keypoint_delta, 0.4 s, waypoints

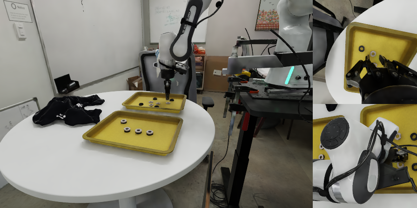R 62 300 899, 3 100 1, -7 1 -100, 39. Camera 342, 0 36 93, 100 1 0

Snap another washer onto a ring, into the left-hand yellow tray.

R507504501494500493495500502
